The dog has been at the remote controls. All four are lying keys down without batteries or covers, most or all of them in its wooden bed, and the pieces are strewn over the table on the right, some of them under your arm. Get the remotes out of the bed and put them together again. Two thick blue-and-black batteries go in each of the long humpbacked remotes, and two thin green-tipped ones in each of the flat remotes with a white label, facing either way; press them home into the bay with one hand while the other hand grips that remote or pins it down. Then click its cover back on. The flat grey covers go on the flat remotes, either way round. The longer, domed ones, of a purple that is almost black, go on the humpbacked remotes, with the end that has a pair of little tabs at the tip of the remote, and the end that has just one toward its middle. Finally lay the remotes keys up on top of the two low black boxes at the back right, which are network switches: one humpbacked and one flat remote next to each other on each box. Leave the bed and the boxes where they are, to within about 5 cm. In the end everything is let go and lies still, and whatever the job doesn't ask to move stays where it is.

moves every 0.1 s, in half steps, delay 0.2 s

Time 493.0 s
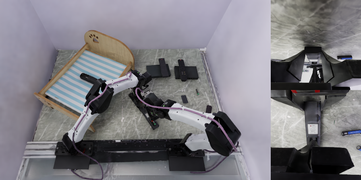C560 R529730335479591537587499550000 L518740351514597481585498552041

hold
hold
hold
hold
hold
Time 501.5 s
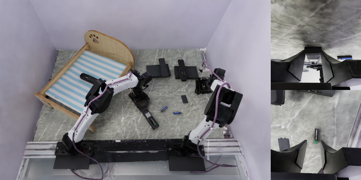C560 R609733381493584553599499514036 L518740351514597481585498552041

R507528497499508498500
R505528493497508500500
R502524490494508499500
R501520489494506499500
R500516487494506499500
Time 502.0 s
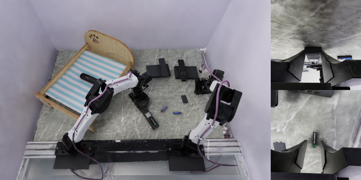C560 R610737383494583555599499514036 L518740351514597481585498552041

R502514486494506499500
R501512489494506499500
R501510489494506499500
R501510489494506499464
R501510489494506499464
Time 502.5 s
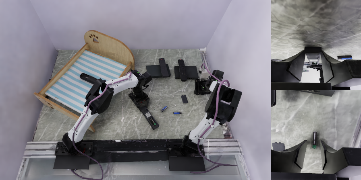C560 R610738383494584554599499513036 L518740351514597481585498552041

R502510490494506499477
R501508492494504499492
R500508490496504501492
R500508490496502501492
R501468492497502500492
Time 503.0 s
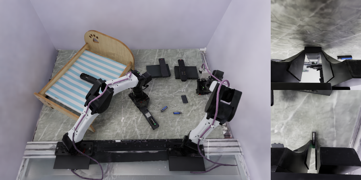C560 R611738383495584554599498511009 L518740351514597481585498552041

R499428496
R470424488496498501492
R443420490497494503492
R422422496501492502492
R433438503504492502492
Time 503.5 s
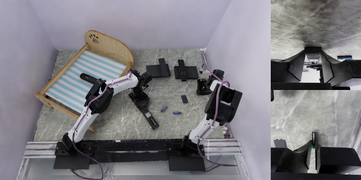C560 R610737380495586550600500510009 L518740351514597481585498552041

R430454492500492503492
R428466478495494504492
R414468469494492505492
R428466478497492505492
R432464476498492504492
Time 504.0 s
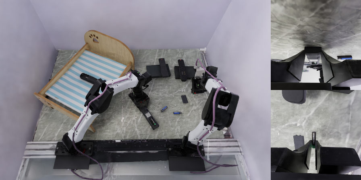C560 R597730378492588547599501514009 L518740351514597481585498552041

R433466471497494503492
R417468461494492502492
R431468471497492503492
R435470467497494503492
R437472463494496502492
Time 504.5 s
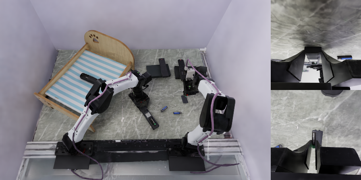C560 R585728373489590543598503519009 L518740351514597481585498552041

R423474452491494502492
R436474465497492503492
R439474459497494503492
R442476454494494502492
R428476445493492501492
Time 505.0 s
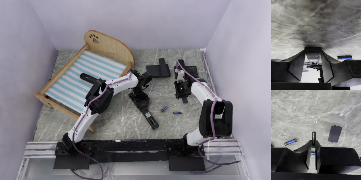C560 R570726367486592537597505524009 L518740351514597481585498552041

R439476456496492501492
R446480451494494499492
R447482447493494498492
R434482437490492498492
R447482450494492499492
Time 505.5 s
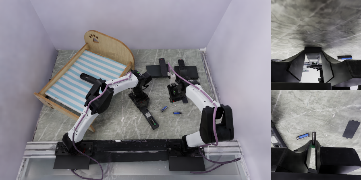C560 R560724359485593532596506528009 L518740351514597481585498552041

R453482448494494499492
R454486442495496497492
R442486431493492495492
R452484446495492497492
R460486445495494497492
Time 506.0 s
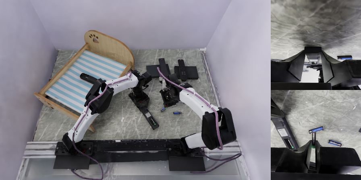C560 R551724351485595527594505533009 L518740351514597481585498552041

R462490440495496494492
R452492428495492491492
R461490442496492495492
R471494449498496494492
R481498454499500493492
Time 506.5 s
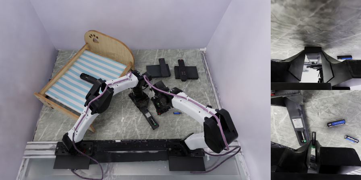C560 R538725338487597521590503542009 L518740351514597481585498552041

R478498451499498493492
R476498450499494496492
R483496463500496497492
R489496470
R495500481
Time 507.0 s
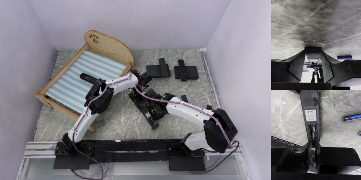C560 R533726330489598519589501546009 L518740351514597481585498552041

R498502488
R502506496
R497506500
R493508503
R491504505
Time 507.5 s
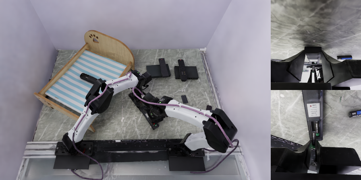C560 R532728326492598518589499546009 L518740351514597481585498552041

R491500505
R491496505
R493496503
R494496502
R494496502
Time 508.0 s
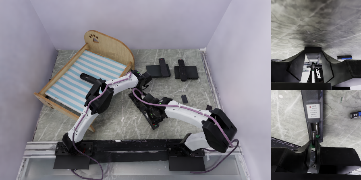C560 R532730326491598519589500545009 L518740351514597481585498552041

R496496501
R496496501
R497496503
R497496503
R497496503
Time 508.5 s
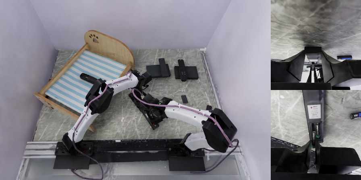C560 R532730326491598519589499546009 L518740351514597481585498552041

R498496501
R498496501
R498496501
R498496501
R498496501
R497506503
R495514504
R494520505
R498526504
R500528503
R501526507496498495492
R496520514
R492516519
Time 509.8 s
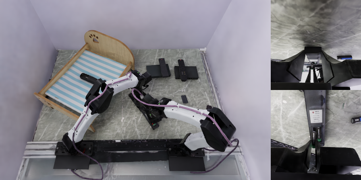C560 R530732327489597521589500546009 L518740351514597481585498552041

R489510519
R485504520
R485504520
R485504520
R485502520501502504514
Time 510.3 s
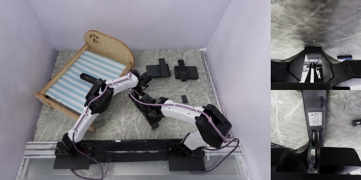C560 R530734328492598519588498548009 L518740351514597481585498552041

R485502520501502504507
R487502518501502504506
R490500513
R495500507
hold
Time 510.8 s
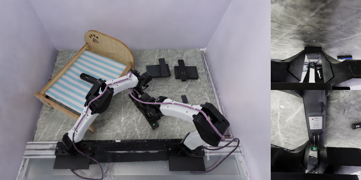C560 R529734330492598519588499547017 L518740351514597481585498552041

hold
R502480496
R505462491
R505466493512494506500
R507476492520488509500
R512488490518490506500
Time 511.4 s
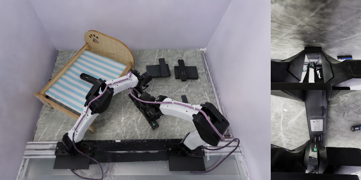C560 R528734331490598519588500547017 L518740351514597481585498552041

R519504485510492500500
R516510485502496496500
R516512482501496494500
R518512481499498493500
R519512479498498494500
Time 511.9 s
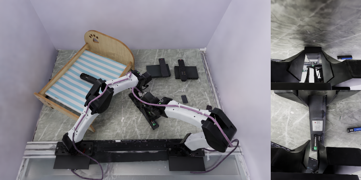C560 R527729332483594528587501550017 L518740351514597481585498552041

R516508482
R511502488
R508498494
R506500495
R506502495
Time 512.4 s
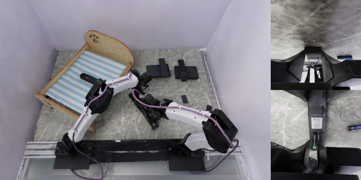C560 R528731331484594528586500551017 L518740351514597481585498552041

R506502495
R505502496
R503502497
hold
hold
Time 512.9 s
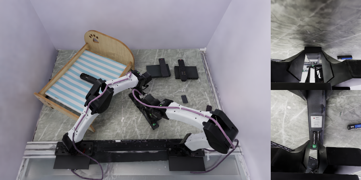C560 R529730330484595528586499551017 L518740351514597481585498552041

hold
R498500501500500500484
R500500500500500500484
R500500500500500500491
hold
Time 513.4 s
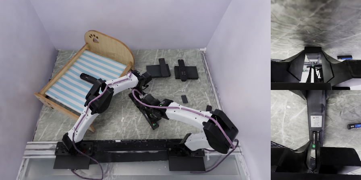C560 R529731330485595528586499551005 L518740351514597481585498552041

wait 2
R508508494
R513516487
R513514487
R505508493
R508512491
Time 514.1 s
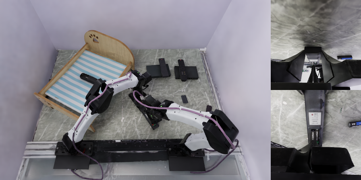C560 R531732329485595527586499551000 L518740351514597481585498552041

R509520492500500497500
R511524494
R512530496497500493500
R512536496495500491500
R515542496497500490500
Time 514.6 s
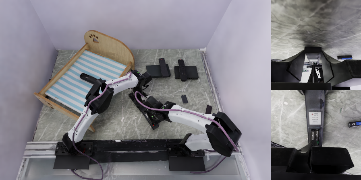C560 R531732328483594529586500551000 L518740351514597481585498552041

R515544496496500488500
R515542496497502490500
R516538495495502491500
R516538495495502491500
R515538493495500491500
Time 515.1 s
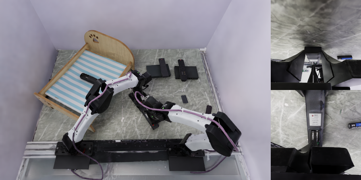C560 R530732329483594530586500551000 L518740351514597481585498552041

R517538492494500489500
R517538492494500489500
R517538492494502489500
R517538492494502489500
R517536492494502489500
R517536492494502489500
R517536492494502489500
R517536492494502489500
R517536492494502489500
R500500500500500500500
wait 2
R502506499
R509518495496502495500
R515532493495502491500
R515530493495502491500
R521540491494502489500
R524546488493502488500
R527552489493502485500
R527550489494502487500
R530554486493502485500
R532558485492504483500
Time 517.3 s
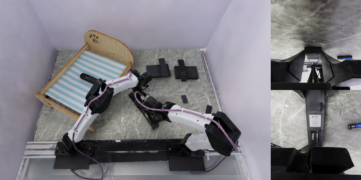C560 R530732330482594531586500551000 L518740351514597481585498552041

R535564482491504482500
R539568481489504480500
R542572479488504479500
R542570479488504479500
R542570479488502479500
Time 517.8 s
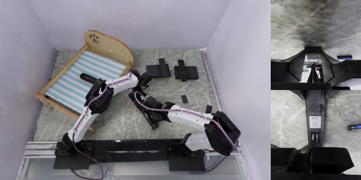C560 R530733330482593532586500551000 L518740351514597481585498552041

R542570479488502479500
R541570477488504479500
R541568477488504479500
R541568477488504479500
R542570479488504479500
R542570479488502479500
R542570479488504479500
R541570477488504479500
R541568477488504479500
R542568479488502479500
R542570479488504479500
R500500500500500500500
hold
R503500500
R503506497
R513520494495502494500
R521532491494502489500
R527544486492502486500
R535556482491502482500
R541566480489504480500
R545570479489504480500
R548576477490504478500
R546574478490504478500
R548578477490504478500
R551582477488504476500
R555586476487504474500
R558592474486504473500
R560596472487506472500
R559596471487504472500
R559596471486504473500
R561596474487506472500
R560596472487504472500
R560596472487504472500
R560596472487504472500
R561596474487506472500
R560596472487506472500
R560596472487504472500
R561596474487506472500
R561596474487506472500
R560596472487504472500
R560596472487504472500
R561596474487506472500
R500500500500500500500
hold
R505504496
R506510495
R506484495
R506458495
R506460495
R502462499
R493470508
R489472512504500505500
R484472515505500506500
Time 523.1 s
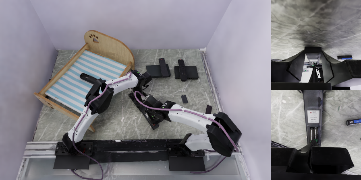C560 R532731328486595528586498551000 L518740351514597481585498552041

R483472517506500508500
R481482515504500505500
R488498507498500501500
R493512501493500498500
R496518498491500495500
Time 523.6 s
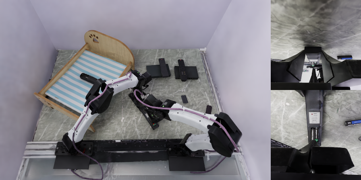C560 R531728329484594530586498551000 L518740351514597481585498552041

R497522497492500496500
R496520498
R496520498
R496518498
R495518497
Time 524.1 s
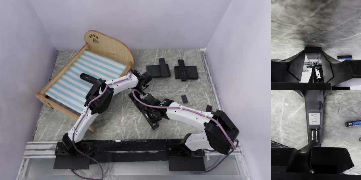C560 R531730329487595528586497551000 L518740351514597481585498552041

R495516497
R496516495
R497516497
R497516497
R499516496
R501514494
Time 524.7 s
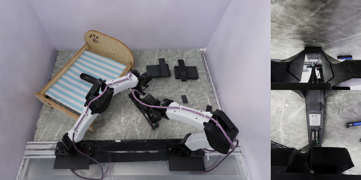C560 R530730330486595527586498551000 L518740351514597481585498552041

R503510495
R505506496
R503504497
hold
hold
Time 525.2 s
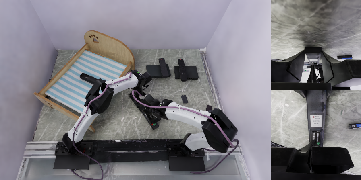C560 R529732329486595526586499551000 L518740351514597481585498552041

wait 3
R507502497503500500500
R511506491
R512508490
R518512488
R518518488
